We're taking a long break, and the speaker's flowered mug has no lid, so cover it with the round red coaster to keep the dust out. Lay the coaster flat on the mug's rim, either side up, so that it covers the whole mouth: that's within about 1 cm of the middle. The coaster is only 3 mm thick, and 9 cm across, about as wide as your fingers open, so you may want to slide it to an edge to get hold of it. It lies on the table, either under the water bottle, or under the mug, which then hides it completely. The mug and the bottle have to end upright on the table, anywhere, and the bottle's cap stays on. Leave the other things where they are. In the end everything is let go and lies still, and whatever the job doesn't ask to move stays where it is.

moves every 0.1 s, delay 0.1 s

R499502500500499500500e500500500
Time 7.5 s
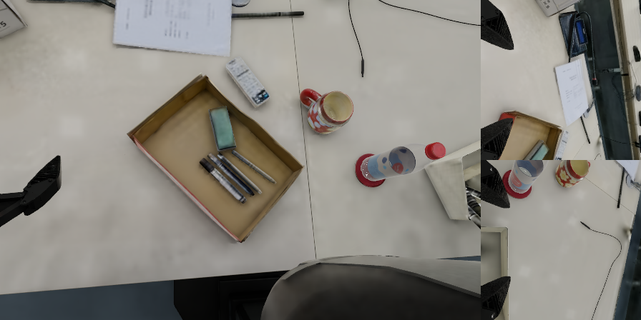C576 R660624287478582553592500538092e645603189 L436623283528556578594501466093e475606174

R497506499499496500500e501498498
R494512498497492499500e503496496
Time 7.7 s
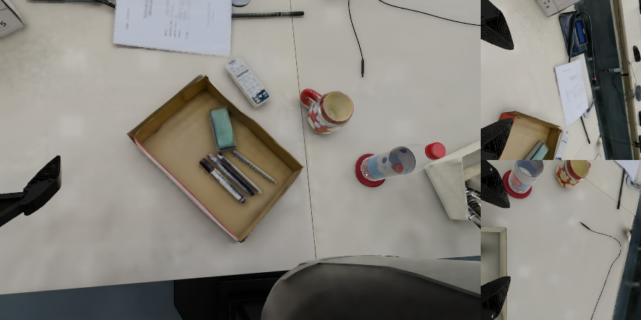C576 R658625287476582552591501541092e645603189 L436623283528556578594501466093e475606174

R491517496496488499500e505494495
R486521495496484500500e506493493
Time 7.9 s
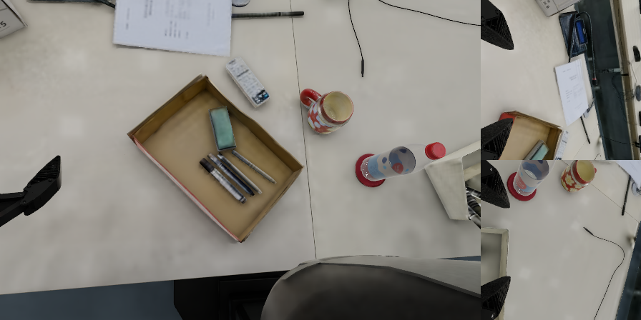C576 R657628287472583548587501549092e646602188 L436623283528556578594501466093e475606174

R483524493496482500500e506492492
R480524492497480501500e507490491
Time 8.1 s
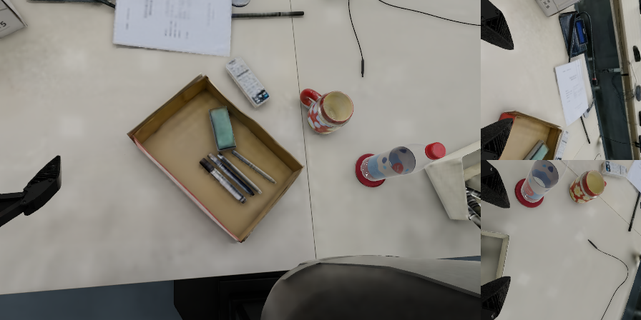C576 R653633286466584542580502560092e647601186 L436623283528556578594501466093e475606174

R476523491499479503500e508489491
R475522490500480505500e508489491
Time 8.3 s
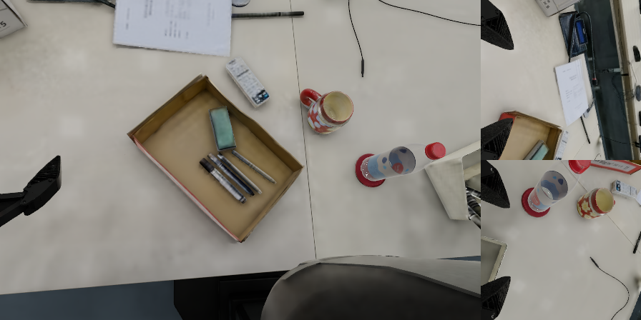C576 R648637285458583536569503572092e649599184 L436623283528556578594501466093e475606174

R474519489501481506500e508488491
R474514489503482507500e508488492
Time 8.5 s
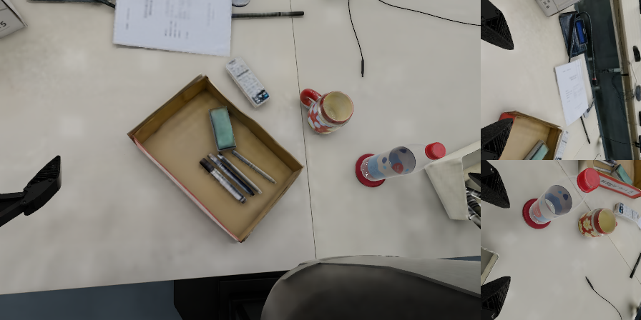C576 R642640283450581531557505582092e650596182 L436623283528556578594501466093e475606174

R474510488504484508500e507488492
R477506489505487509500e506489492
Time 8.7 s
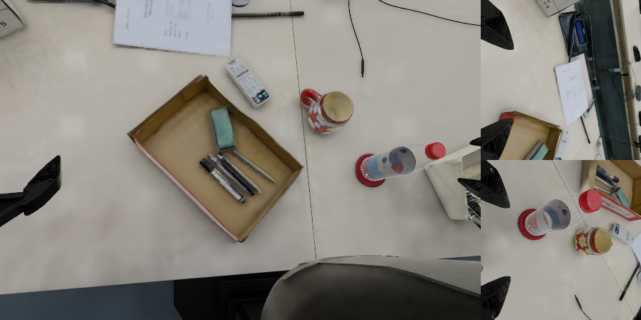C576 R636642281442577527546504589092e652594181 L436623283528556578594501466093e475606174

R479502490506489509500e506489493
R483500492505492508500e505490494
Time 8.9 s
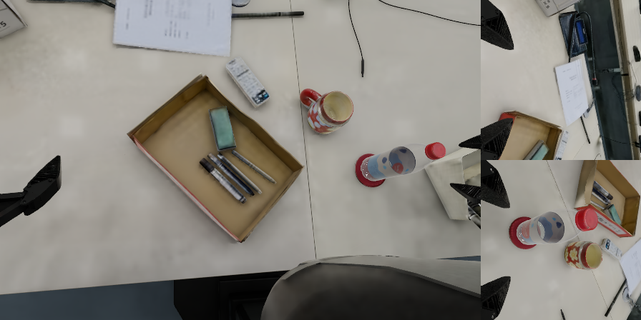C576 R631642279434571525538502592092e653592180 L436623283528556578594501466093e475606174

R487499493504494507500e504492495
R491498495504496505500e503494496
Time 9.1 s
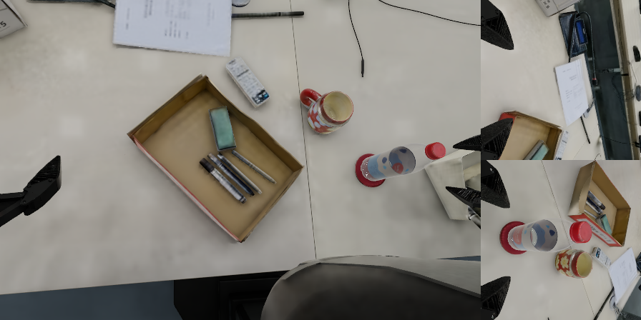C576 R628641278429566525534501594092e654590179 L436623283528556578594501466093e475606174

R496499497502498503500e502496497
R499501498e501498499
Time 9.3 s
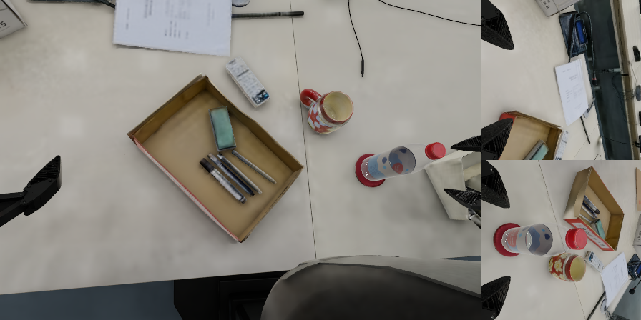C576 R627641277427564525532500595092e654590178 L436623283528556578594501466093e475606174

hold
hold
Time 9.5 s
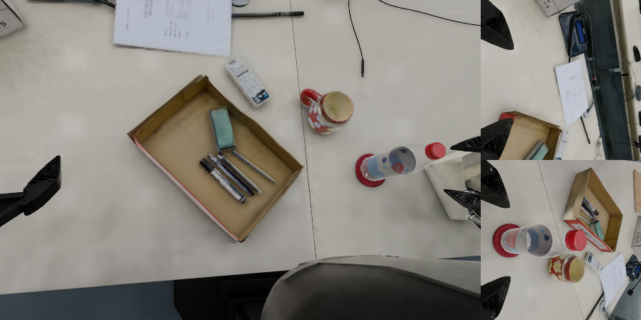C576 R627641277427564525532500595092e654589178 L436623283528556578594501466093e475606174

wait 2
R494502501
R489504503
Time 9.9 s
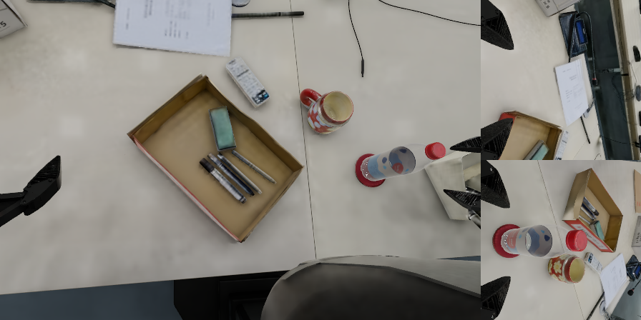C576 R626641278427564525532500595092e654589178 L436623283528556578594501466093e475606174

R486504504
R486504505
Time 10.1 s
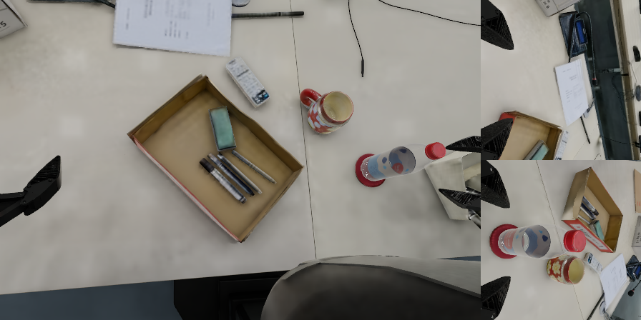C576 R624642278427564524532500595092e654590179 L436623283528556578594501466093e475606174

R486504505
R486504505
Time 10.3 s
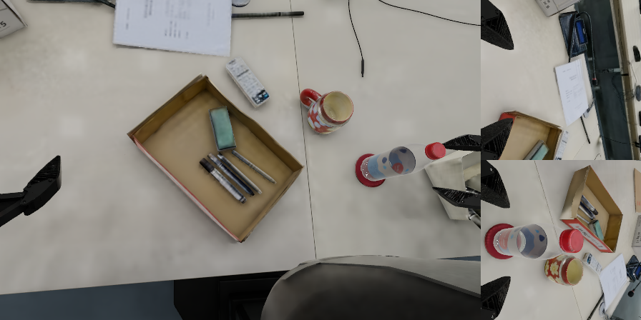C576 R621643279427564524532500595092e654590179 L436623283528556578594501466093e475606174

R490502503
R490502503
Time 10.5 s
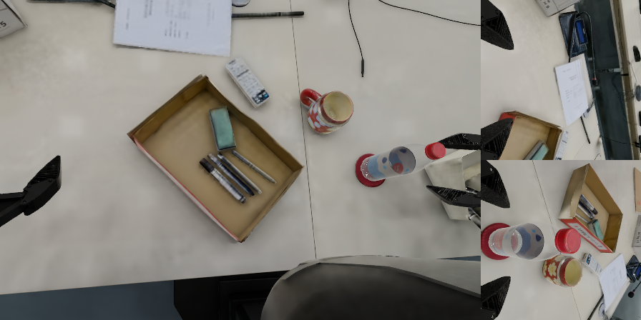C576 R618644280427564524532500595092e654591180 L436623283528556578594501466093e475606174

R488503504
R487503504
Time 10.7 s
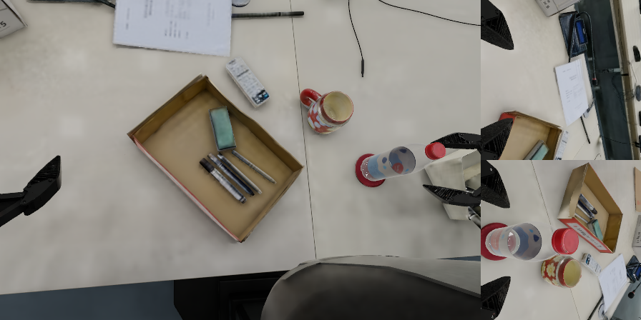C576 R617645280427564524532500595092e653591180 L436623283528556578594501466093e475606174

R489503504
R490503504
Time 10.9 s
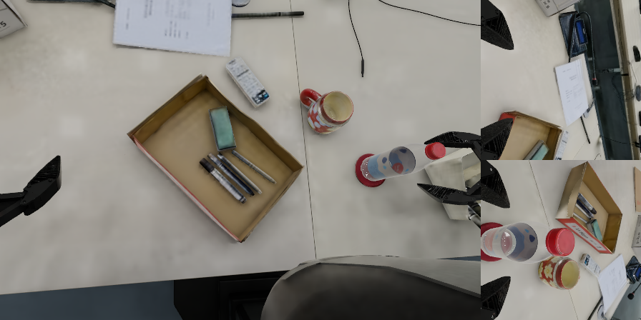C576 R615645281427564524532500595092e653592180 L436623283528556578594501466093e475606174

R491502503
R491502503
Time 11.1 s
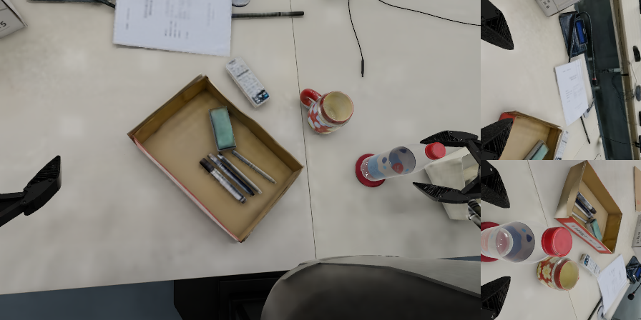C576 R612646282427564524532500595092e653593181 L436623283528556578594501466093e475606174

R492502503
R493501503
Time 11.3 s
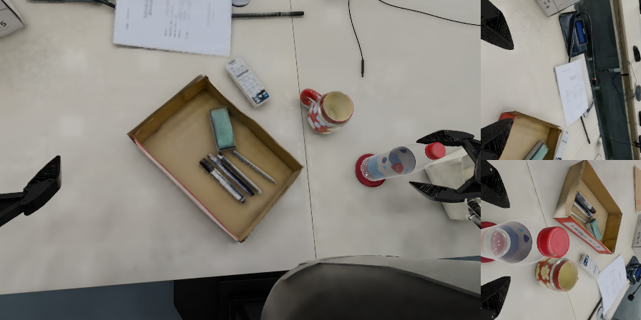C576 R611646282427564524532500595092e653593181 L436623283528556578594501466093e475606174

R496500502
R497500502
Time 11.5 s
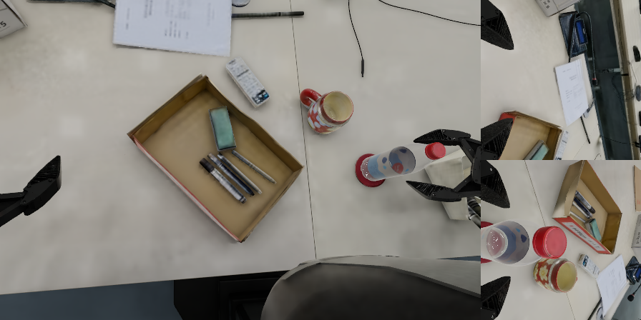C576 R610646282427564524532500595092e653593181 L436623283528556578594501466093e475606174

R497501502
R498500501500500500460
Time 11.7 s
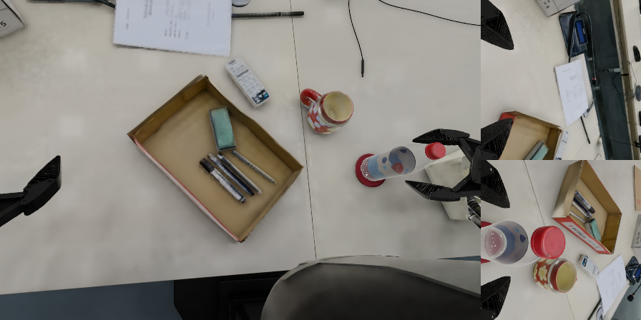C576 R610647283427564524532500595092e653593182 L436623283528556578594501466093e475606174

R499500501500500500460
R500500501500500499464
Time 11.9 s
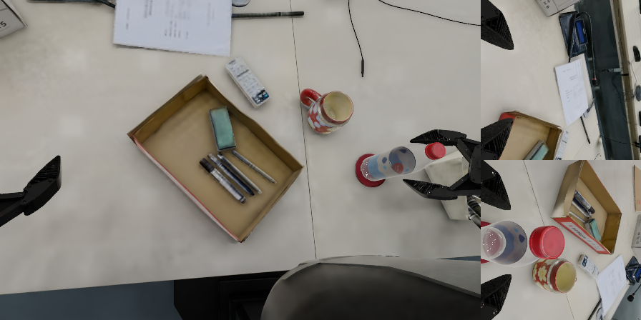C576 R609647283427564524532500595071e653593182 L436623283528556578594501466093e475606174

R500500501500500499479
R500500500500500500489
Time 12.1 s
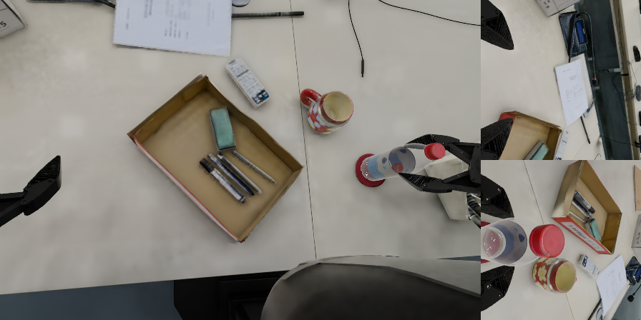C576 R609647283427564524532500595063e653593182 L436623283528556578594501466093e475606174

R501500500501500500489
R501500500500500500489
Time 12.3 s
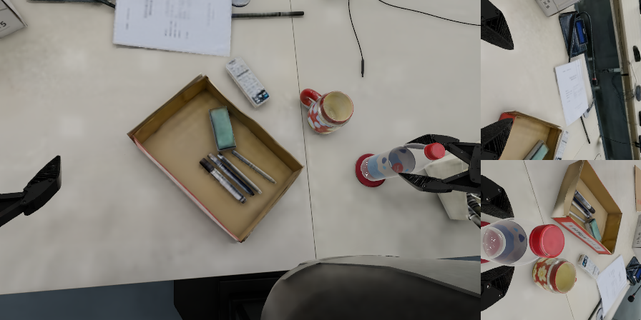C576 R609647283427564524531500595063e653593182 L436623283528556578594501466093e475606174

R500494501
R500488500
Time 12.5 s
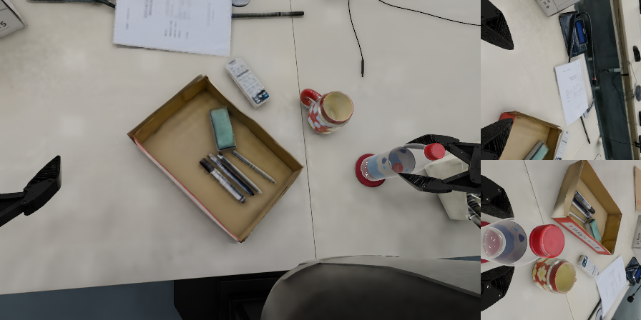C576 R609647283427564524532501595063e653593182 L436623283528556578594501466093e475606174

R500483500
R500487500
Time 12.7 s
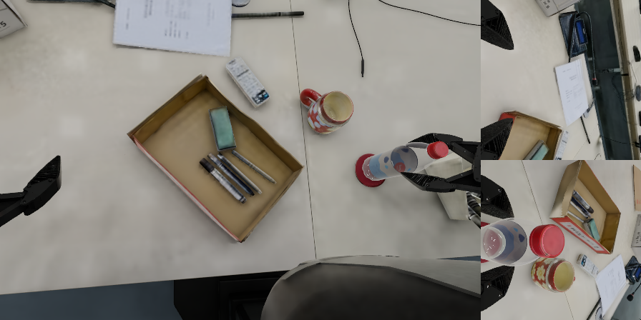C576 R609643283427564524532501595063e653593182 L436623283528556578594501466093e475606174

R500494500
R500498500
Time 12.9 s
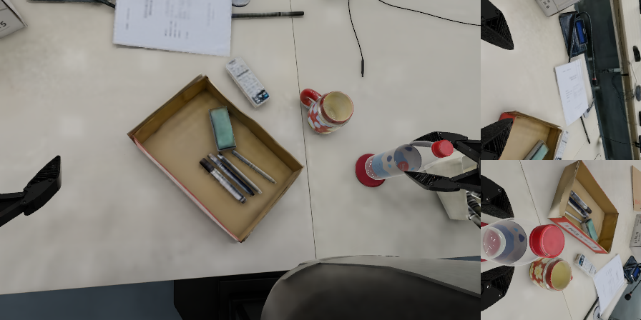C576 R609642283427564524532501595063e653593182 L436623283528556578594501466093e475606174

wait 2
R495499496
R490500493
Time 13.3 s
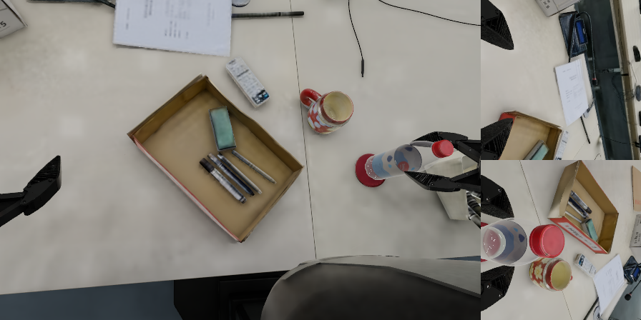C576 R609642282427564524532501595063e653592181 L436623283528556578594501466093e475606174

R487501491
R486501491
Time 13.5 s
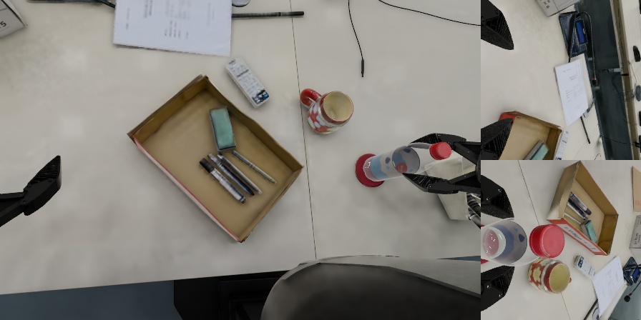C576 R607642281428565524532500595063e652592180 L436623283528556578594501466093e475606174

R486501491
R486501491
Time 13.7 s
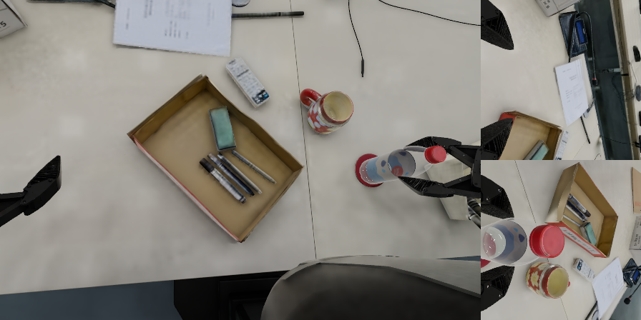C576 R604642279428565524532500595063e651592178 L436623283528556578594501466093e475606174

R489501492
R489500492
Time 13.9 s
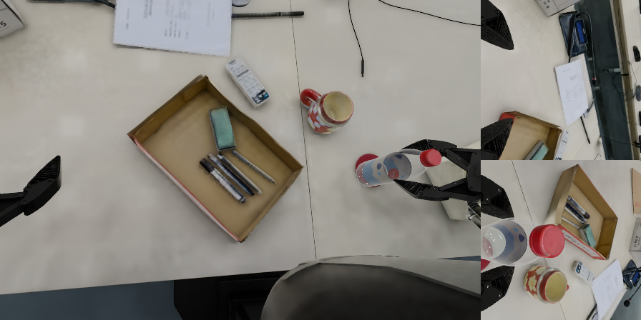C576 R602643278427564524532500595063e651591177 L436623283528556578594501466093e475606174

R488501492
R486501491
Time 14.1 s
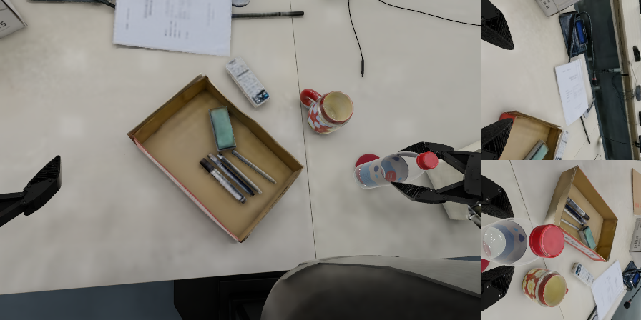C576 R600643276428565524532500595063e650591175 L436623283528556578594501466093e475606174

R486501490
R486500490
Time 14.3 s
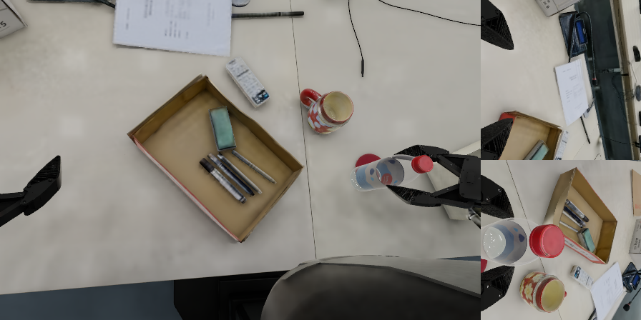C576 R597643275428565524532500595063e649591174 L436623283528556578594501466093e475606174

R486500491
R488500492
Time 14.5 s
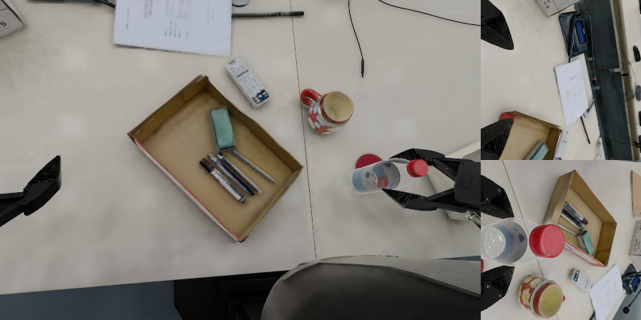C576 R595643273428565524532500595063e648590172 L436623283528556578594501466093e475606174

R489501492
R489501492
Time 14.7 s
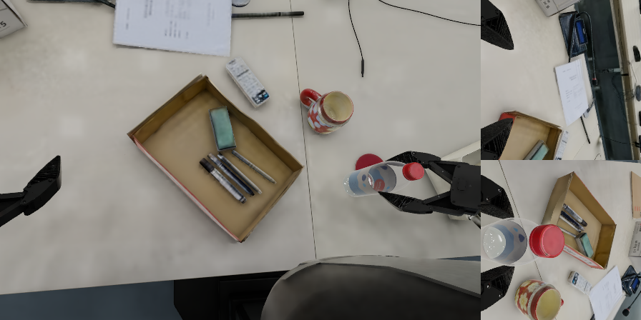C576 R593644272428565524532500595063e647589171 L436623283528556578594501466093e475606174

R488500492
R489500493
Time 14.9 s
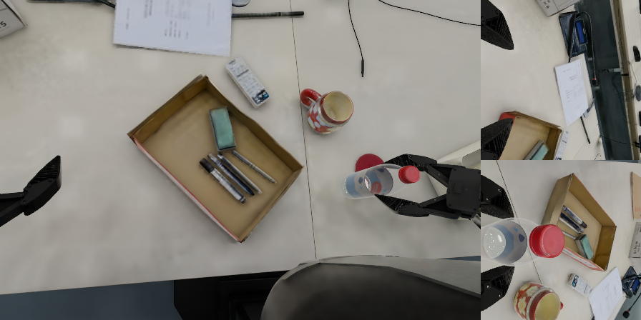C576 R591644270428565524532500595063e646589170 L436623283528556578594501466093e475606174

R490500494
R491500494
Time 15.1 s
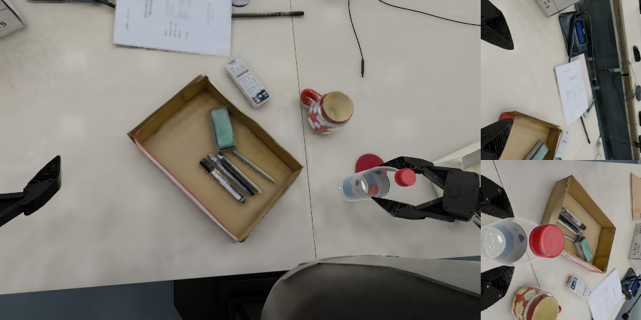C576 R589644269428565524532500595063e646588169 L436623283528556578594501466093e475606174

R491500495
R492500495
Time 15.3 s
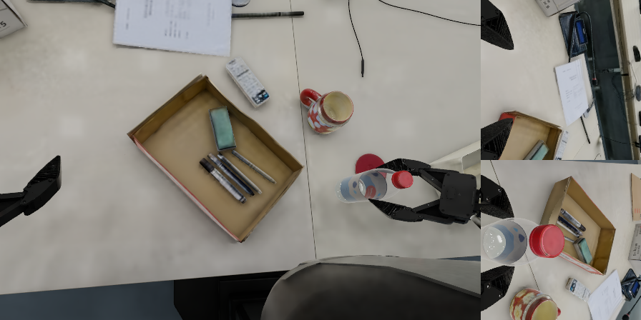C576 R588644268428565524532500595063e645588168 L436623283528556578594501466093e475606174

R493500496
R494500496
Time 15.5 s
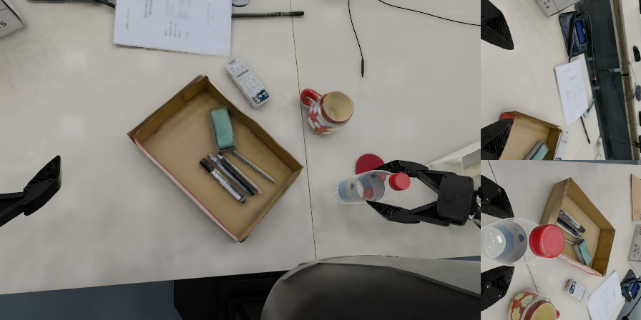C576 R587644267427565524532500595063e645588168 L436623283528556578594501466093e475606174

R494499496
R496499497
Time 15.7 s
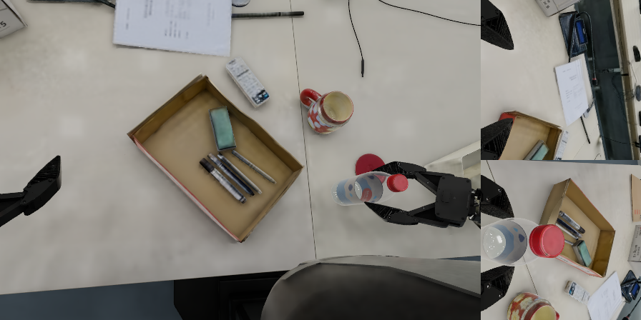C576 R586644267427565524532501595063e645587167 L436623283528556578594501466093e475606174

R497501498
R497502499
